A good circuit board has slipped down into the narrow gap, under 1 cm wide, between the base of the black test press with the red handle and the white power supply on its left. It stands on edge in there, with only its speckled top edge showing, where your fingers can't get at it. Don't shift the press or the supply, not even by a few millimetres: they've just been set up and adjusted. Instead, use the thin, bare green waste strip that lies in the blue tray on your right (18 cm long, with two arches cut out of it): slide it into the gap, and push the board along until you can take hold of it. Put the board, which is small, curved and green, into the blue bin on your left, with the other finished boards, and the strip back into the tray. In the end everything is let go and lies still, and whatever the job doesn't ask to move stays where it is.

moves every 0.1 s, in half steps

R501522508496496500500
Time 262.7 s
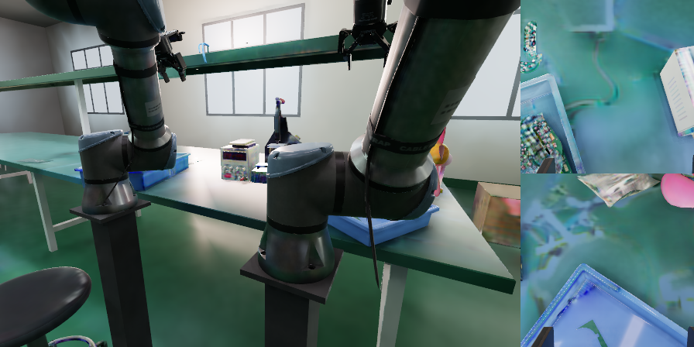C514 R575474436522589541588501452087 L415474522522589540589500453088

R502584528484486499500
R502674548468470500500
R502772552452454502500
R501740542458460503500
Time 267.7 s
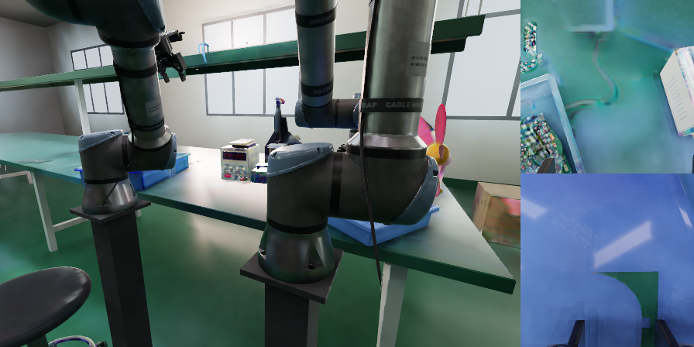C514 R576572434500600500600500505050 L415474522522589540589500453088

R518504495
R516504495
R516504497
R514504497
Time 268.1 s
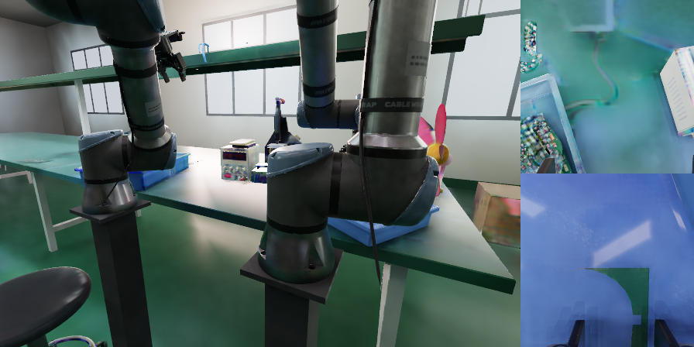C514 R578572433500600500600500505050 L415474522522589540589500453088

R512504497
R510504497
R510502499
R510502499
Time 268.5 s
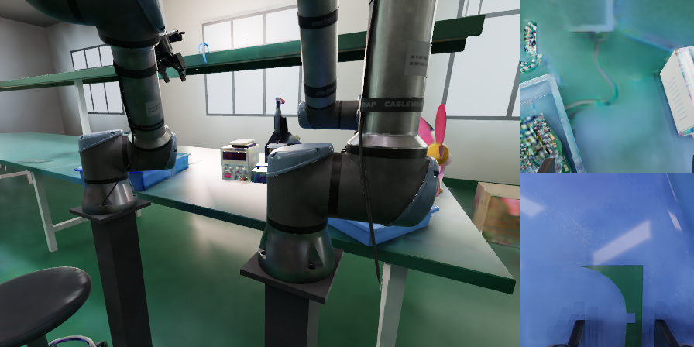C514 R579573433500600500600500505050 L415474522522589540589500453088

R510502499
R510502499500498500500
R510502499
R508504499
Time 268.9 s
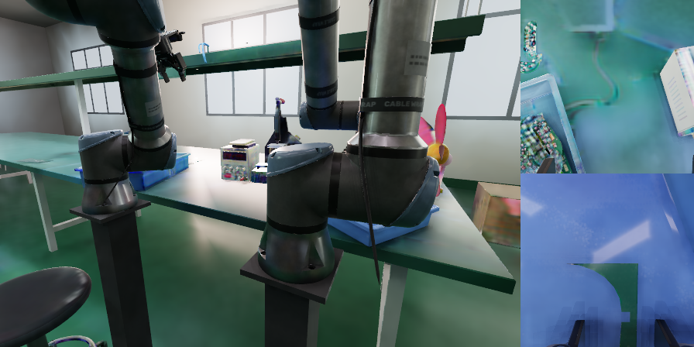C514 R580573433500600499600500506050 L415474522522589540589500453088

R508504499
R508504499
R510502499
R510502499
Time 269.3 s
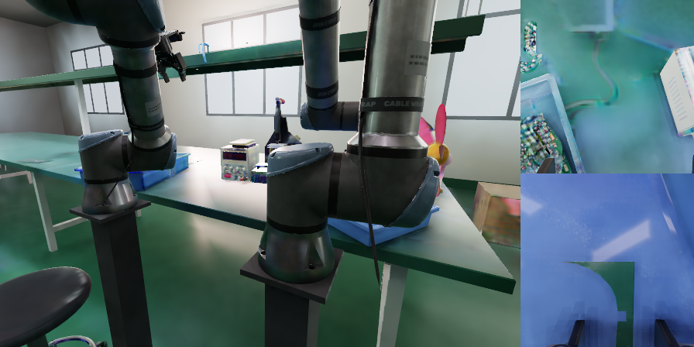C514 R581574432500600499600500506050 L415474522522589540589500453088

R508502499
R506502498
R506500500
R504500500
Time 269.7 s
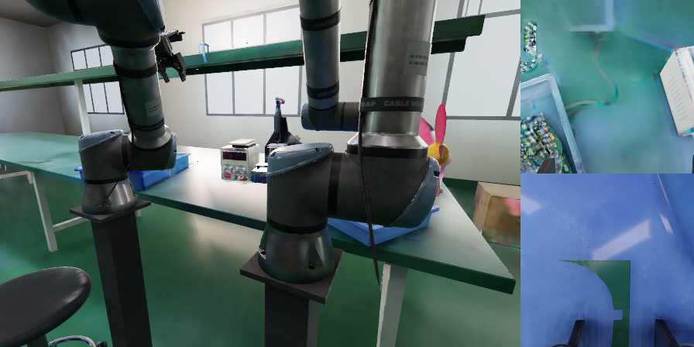C514 R582574432500600499600500506050 L415474522522589540589500453088

hold
hold
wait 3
R500502500 L500500500500500500476
L500500500500500500476
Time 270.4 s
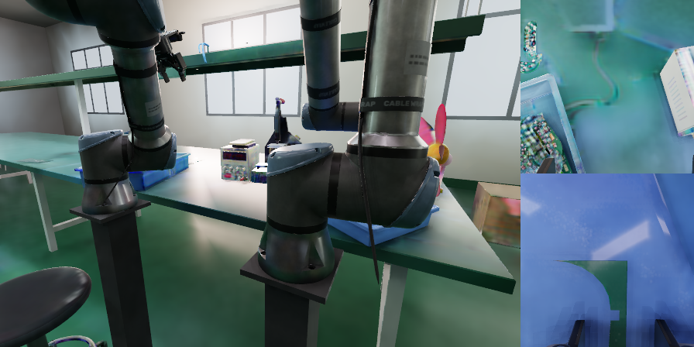C514 R582574432500600500600500506050 L415474522522589540589500453088

R500504500500502500490 L500500500500500500476
R500504498500502500490
R500504498500502500460 L500500500500500500491
R500502498500502500460
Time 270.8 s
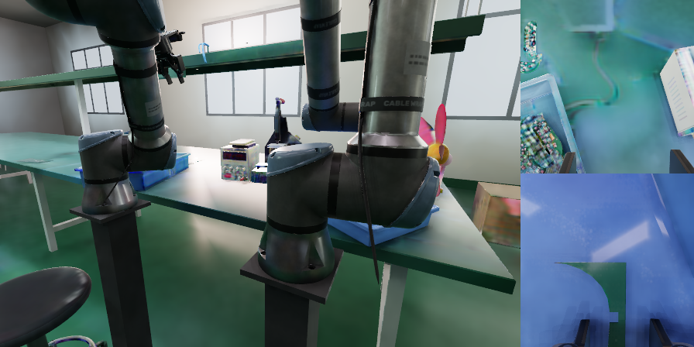C514 R582574432500600500600500506042 L415474522522589540589500453064

R500502498500502500460
R500502498500500500460
R500502498500500500471
R500498498500500500486
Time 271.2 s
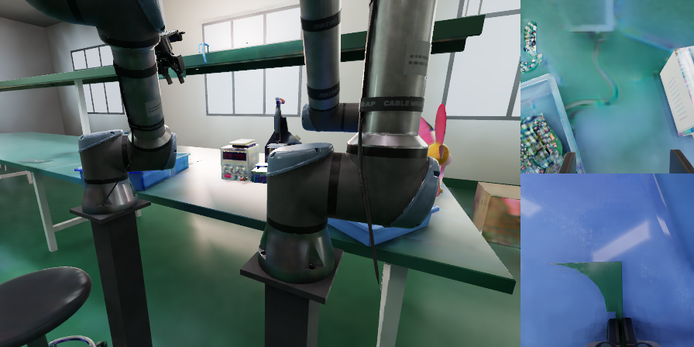C514 R582574432500600500600500505005 L415474522522589540589500453064

R500498498500500500494
hold
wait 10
R500480502
R502434504
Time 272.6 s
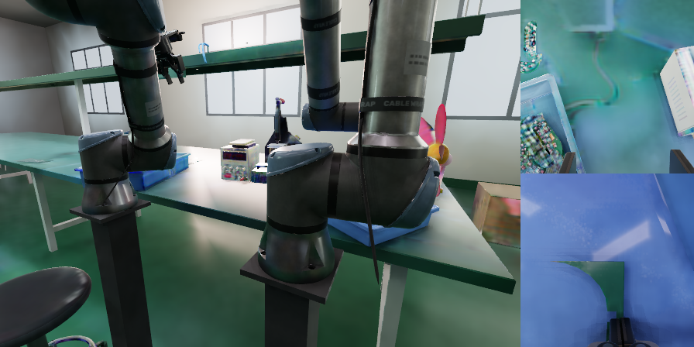C514 R582573432500600500600500505004 L415474522522589540589500453064

R502388504
R502376502
R500398500
R500432498
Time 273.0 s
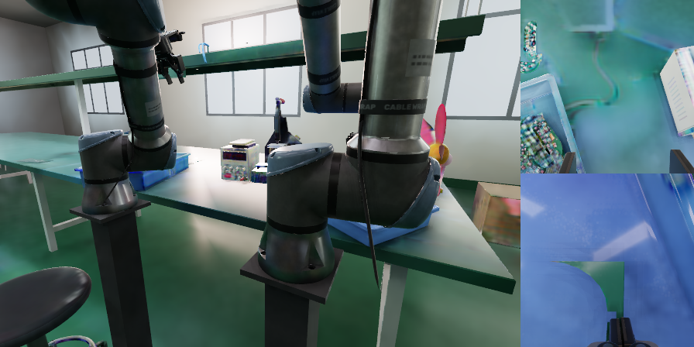C514 R582561432500600500600500505004 L415474522522589540589500453064

R500462498
R500480500
R500490500
R502494500
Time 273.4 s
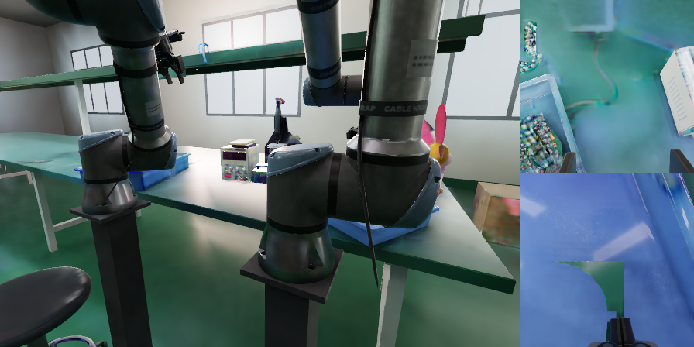C514 R582558432500600500600500505004 L415474522522589540589500453064

hold
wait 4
R498502504
R491500509502506502496
R480496521504512506496
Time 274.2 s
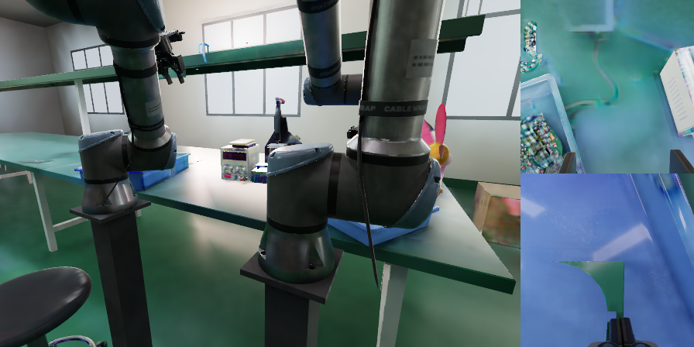C514 R582557432500600500600500504004 L415474522522589540589500453064

R465492534507520509496
R452488549509528515496
R437484562513536519496
R424478573514542523496
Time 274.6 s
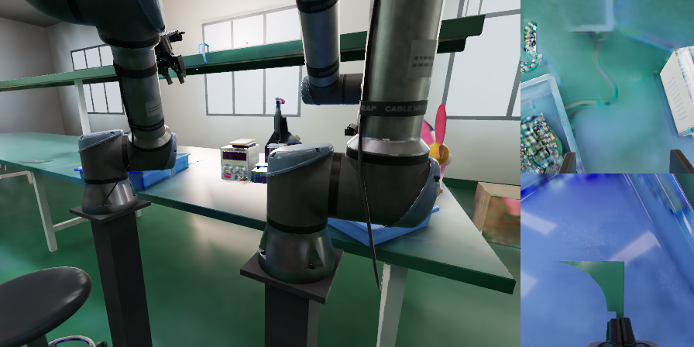C514 R577556437495600504600505494004 L415474522522589540589500453064

R410472580514550527496
R399466587512554533496
R387460590511558537496
R379454591509562543496
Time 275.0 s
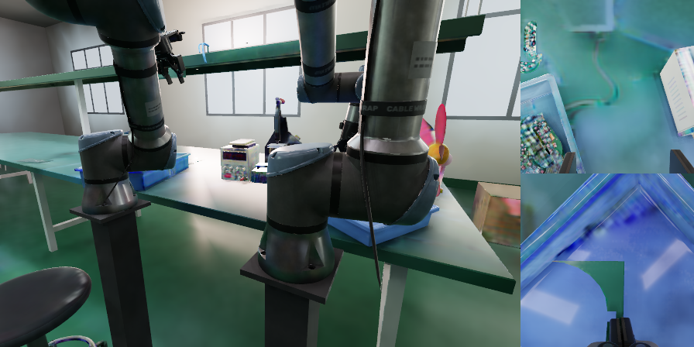C514 R566552447484598512594519473004 L415474522522589540589500453064

R371448591505562546496
R363442588500562550496
R359436584496562552496
R358432580492560554496
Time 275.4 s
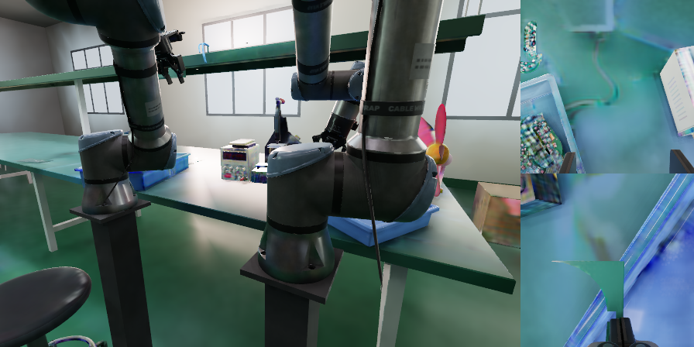C514 R550545458469593520579537450004 L415474522522589540589500453064

R356428572490558555496
R359426564486554555496
R364426556482550555496
R370426547480544553496
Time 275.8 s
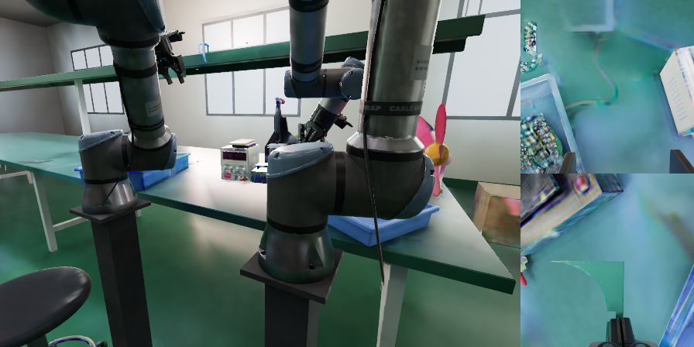C514 R536538466456586524558548434004 L415474522522589540589500453064

R379430539478540549496
R390434530479534545496
R402440525479530541496
R416448518479524535496
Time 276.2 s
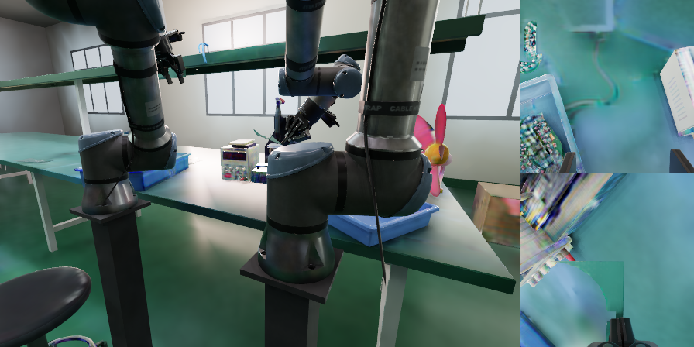C514 R522529470443578526536551422004 L415474522522589540589500453064

R433458513482518529496
R451468508486512521496
R469480506491508513496
R482488503495504508496
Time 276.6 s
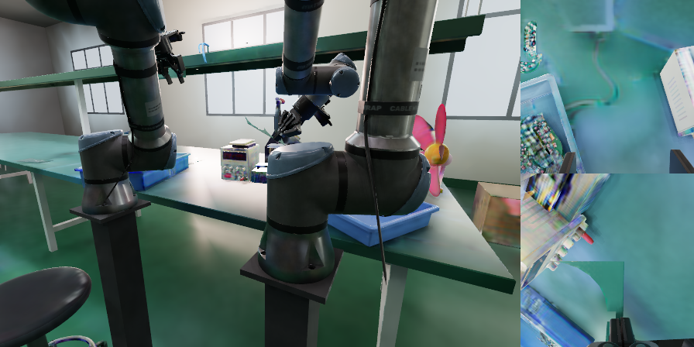C514 R514524472436573525524549416004 L415474522522589540589500453064

R490494501
R494498500
R496500500
hold
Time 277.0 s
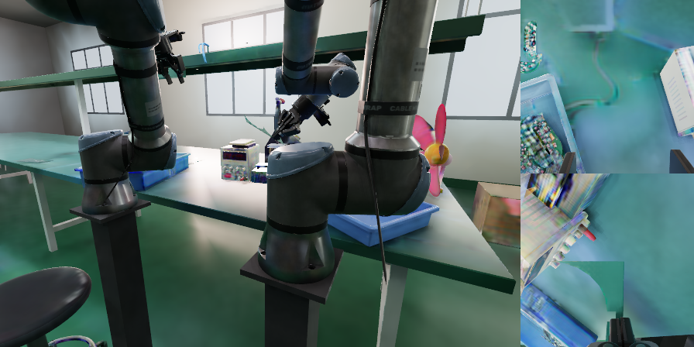C514 R513524472436572525523549416004 L415474522522589540589500453064

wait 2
L506502500
L522510502500500494500
L550520502501498488500
L582534500499498482500
L619548493498498474500
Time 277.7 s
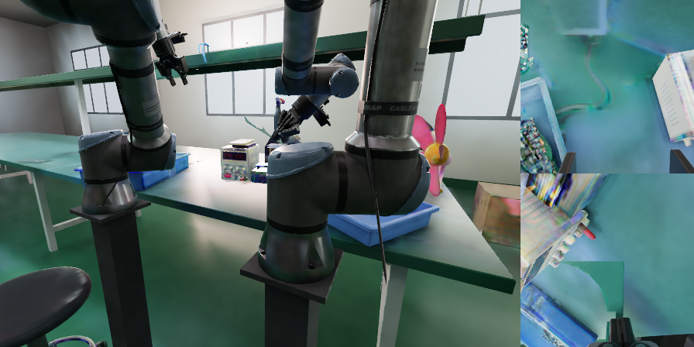C514 R513524472435572525523549416004 L420476522525588541589496454064

L652562481495498466500
L683574463491498459500
L707582441485498455500
L723588412480500450500
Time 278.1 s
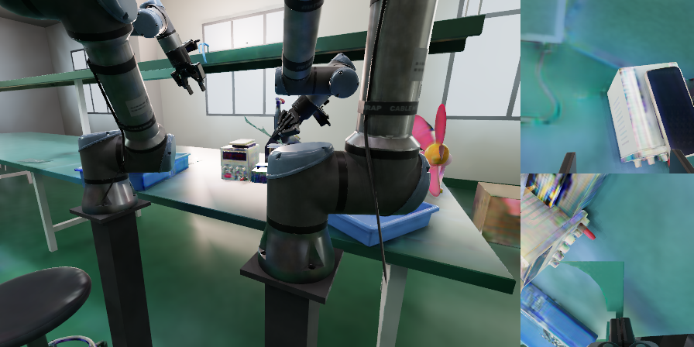C514 R513524472435572525523549416004 L440484519538584538587481455064

L729594380474502448500
L676572397477502460500
L672574374473504460500
L663574350469504462500
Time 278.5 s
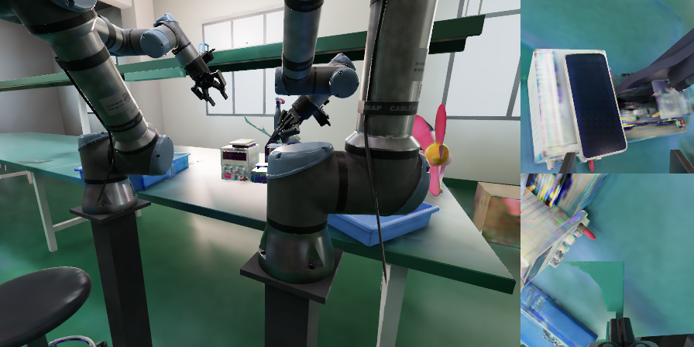C514 R513524472435572525523549416004 L464494506554579530581460458064

L665578322463506461500
L627562353468506470500
L616562338466506473500
L601558331464508475500
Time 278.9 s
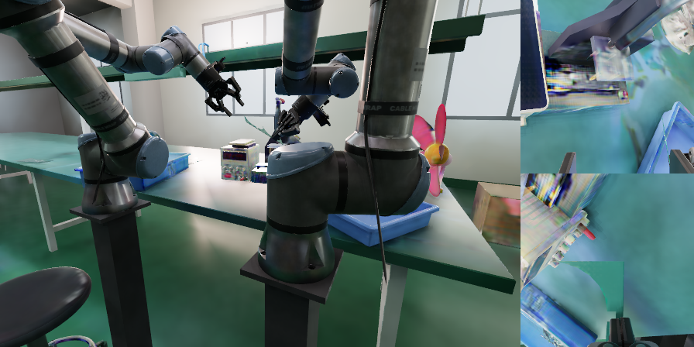C514 R513524472436572525523549416004 L481502487565574518574444462064

L591558322462508477500
L577554323463508479500
L560546344467508484500
L539534381475506488500
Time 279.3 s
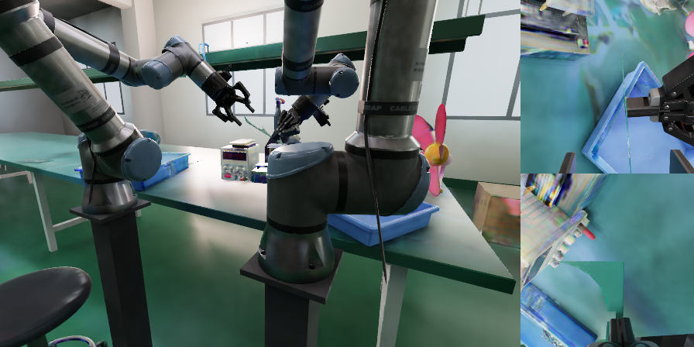C514 R513524472436572525523549416004 L491508467572569505567433469064

L524522422482504493500
L513514455490502495500
L506508476
L503504488
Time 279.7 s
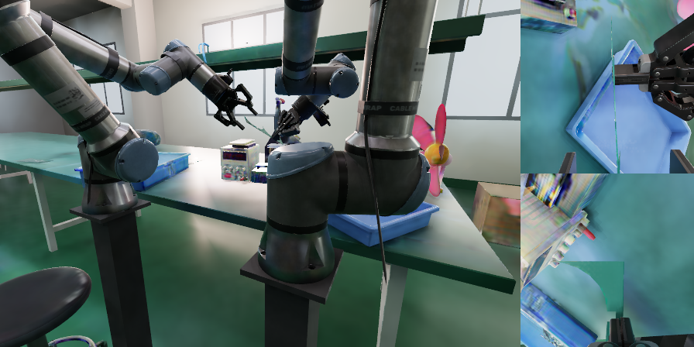C514 R513524472436572525523549416004 L493510459574568500565429472064

L500502494
L500502496
hold
hold
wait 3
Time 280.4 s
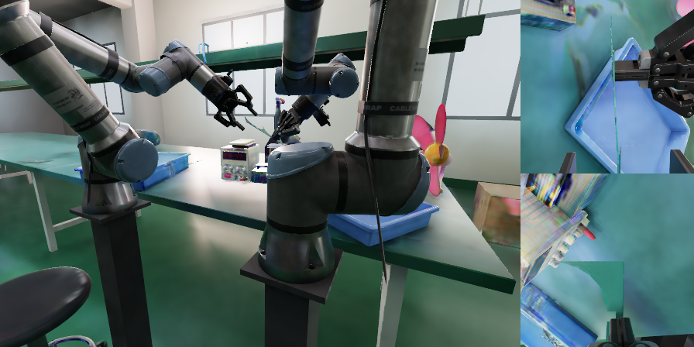C514 R513524472436572525523549416004 L493510459574567500565429473064

L500500502500500500467
L498502502500500500467
L496504502500500500467
L496504504
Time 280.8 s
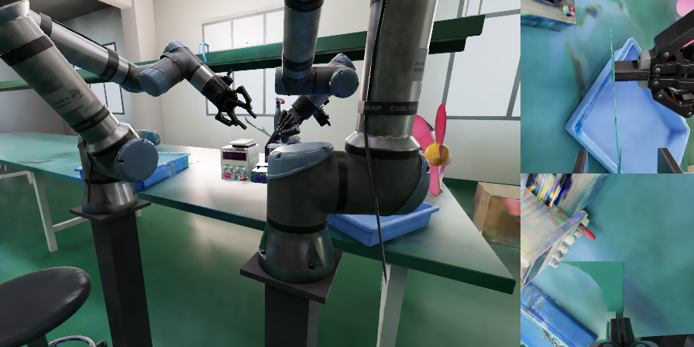C514 R513524472436572525523549416004 L493510459574567500565429472049

L496504502500500502460
L498502502500500502467
L498502502500500502470
L500500502500500500470
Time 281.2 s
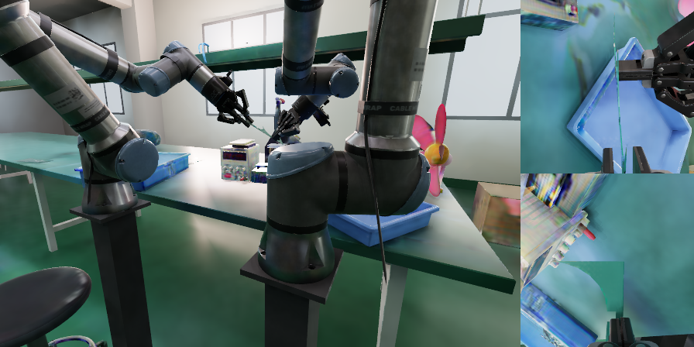C514 R513524472436572525523549416004 L493511459574568500565429472016

L500500502500500500484
hold
hold
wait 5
R500500500500500500536
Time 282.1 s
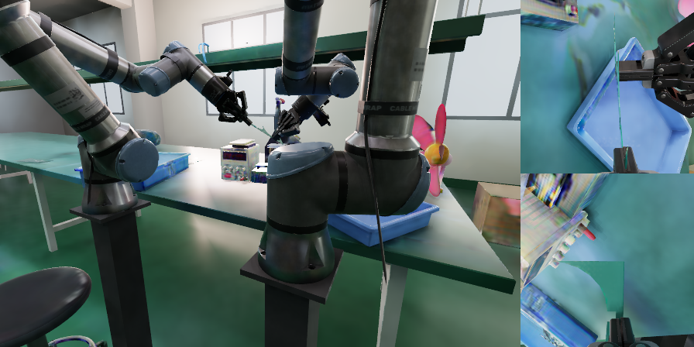C514 R513524472436572525523549416004 L493511459574568500565429472002

R498500500500500500536
R498500500500500500536
R498500500500500500536
R500500500500500500526
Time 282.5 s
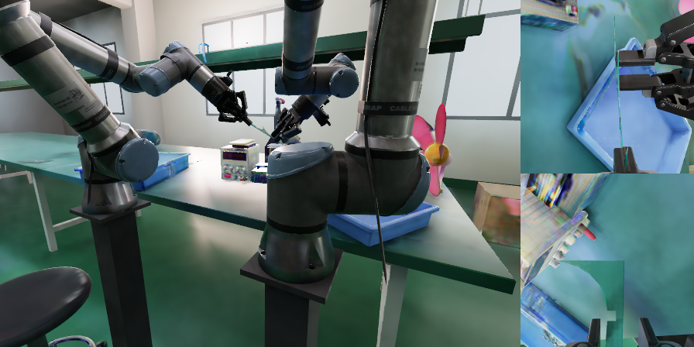C514 R513524472436572525523549416029 L493511459574568500565429473002

R500500500500500500511
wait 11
R508496501502498496500
R530482500509496485500
R564462499520490467500
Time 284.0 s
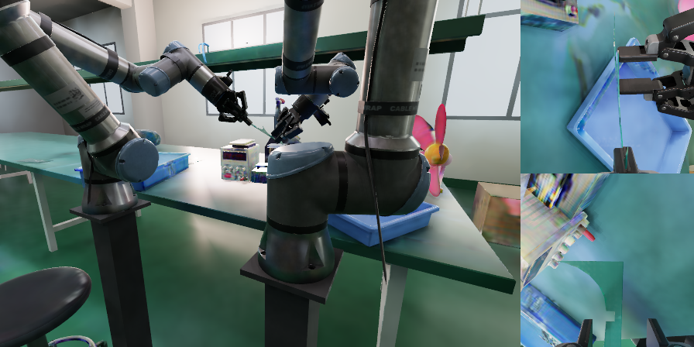C514 R514523472437573525524549417040 L493511459574568500565429472002

R607434492532484446500
R648404477540476425500
R686372455543470407500
R712344425542464393500
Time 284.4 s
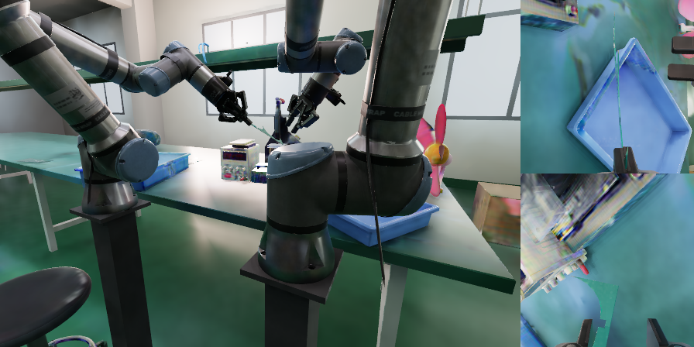C514 R530513470457584532546552428040 L493511459574568500565429472002

R671370432530472414500
R679356405525470410500
R681346381517470407500
R642376398511476427500
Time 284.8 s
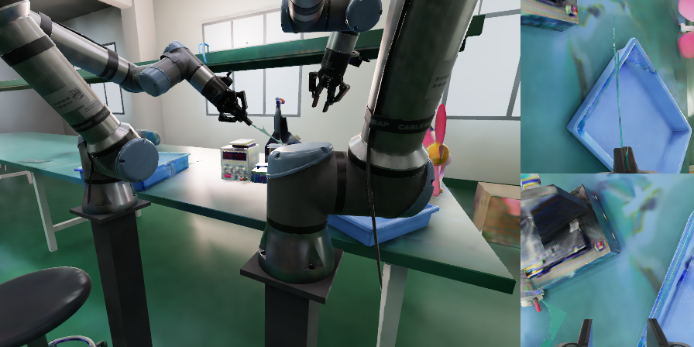C514 R552496459486591539572536441040 L493511459574568500565429472002

R645366378508476422500
R636368368503478426500
R626374367501480430500
R603394385498484444500
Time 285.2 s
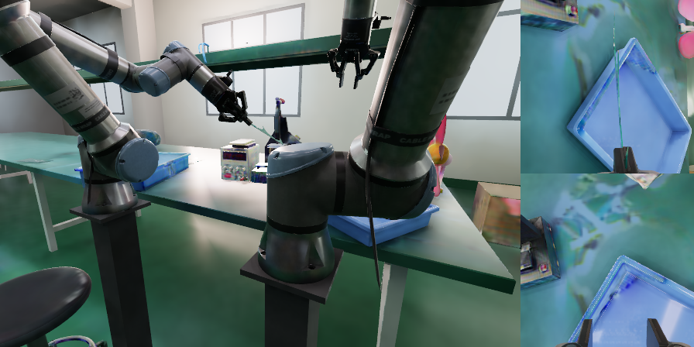C514 R568481445511590541585513449040 L493511459574568500565429472002

R570426417499490462500
R542454449498494476500
R522476474499498488500
R511488487500498494500
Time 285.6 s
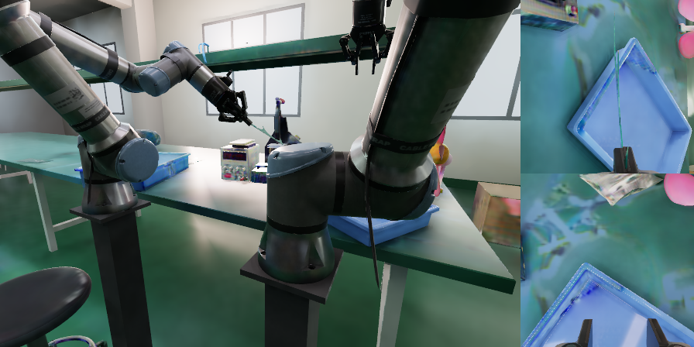C514 R575474437521589541588502452040 L493511459574568500565429472002

R504494494
R502496498
hold
hold
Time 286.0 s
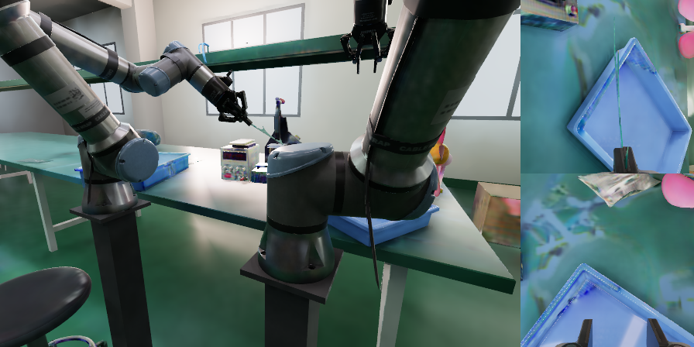C514 R575474436521588542588501452040 L493511459574568500565429472002

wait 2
L500504500
L498518500502500506498
L494540502503498514498
L490568503508496525498
L486592505512494533498
L479614507517492539498
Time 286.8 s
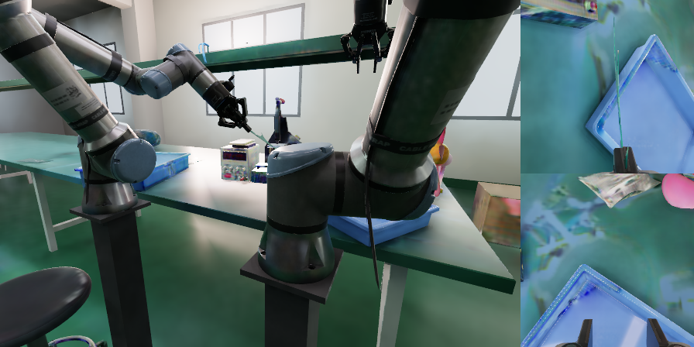C514 R575474436521588542588501452040 L492518459567574503571436472002

L473628508521490546498
L467634510526488550498
L461634511534486551498
L457628513540486551498
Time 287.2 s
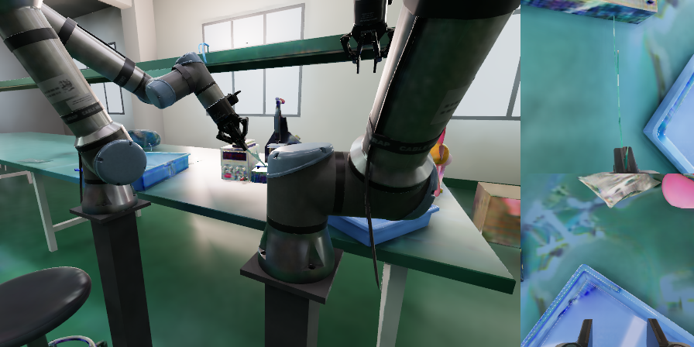C514 R575474436521588542588501452040 L488534460551585513584455470002

L453618513547486548498
L451602512551486544498
L453584513553486540498
L455566511556488534498
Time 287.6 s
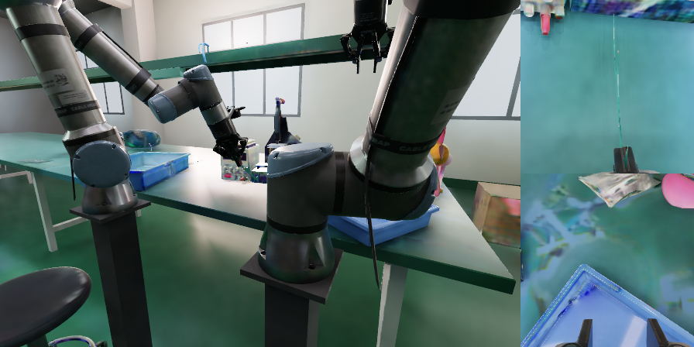C514 R575474436521588542588501452040 L483546462535589531592475468002

L459548509554490528498
L463532507551492522498
L469518506547494515498
L476508502539496511498
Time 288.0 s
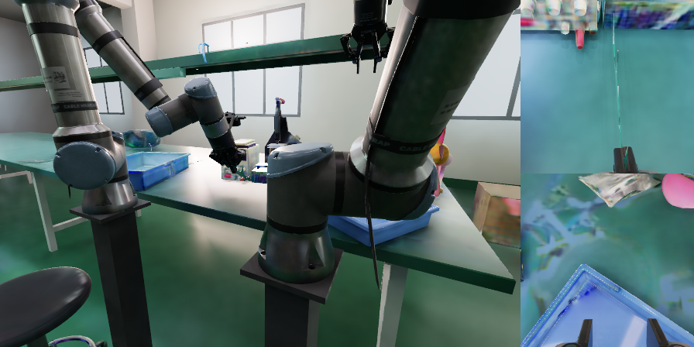C514 R575474436521588542588501452040 L478552463522582553595495469002

L482502501530498506498
L488500501520498503498
L494500500510498503498
hold
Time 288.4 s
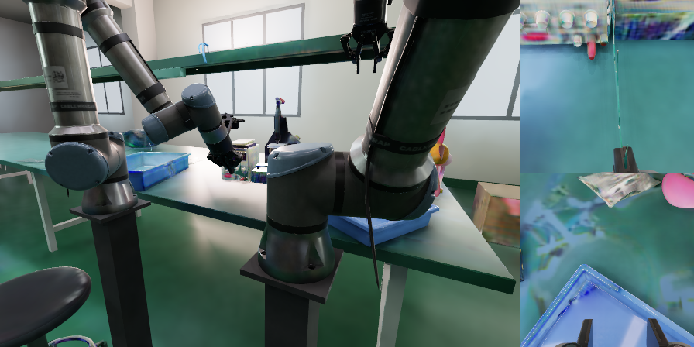C514 R575474436521588542588501452040 L476552463520577561595500469002

hold
hold
hold
hold
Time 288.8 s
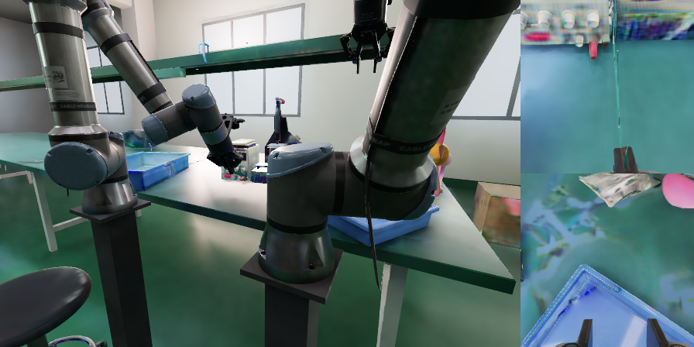C514 R575474436521588542588501452040 L476553463519577561595500470002

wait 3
L500508502502500498498
L502516504
L502522506506500498498
L501528508506500498498
L501530508508500499498
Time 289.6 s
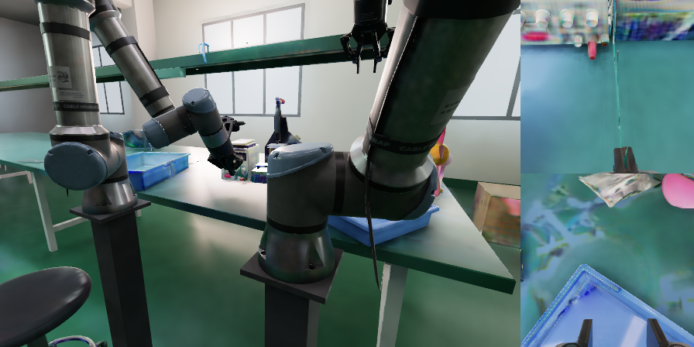C514 R575474436521588542588501452040 L476555463520576562595500470002

L501532508508500499498
L501530508506500498498
L501530510506500498498
L499522508
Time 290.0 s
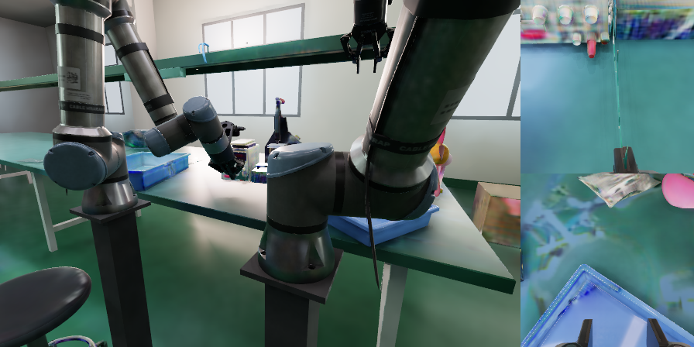C514 R575474436521588542588501452040 L477558464520574564595500470002

L501520510
L501516512504500498498
L501514512
L501512512
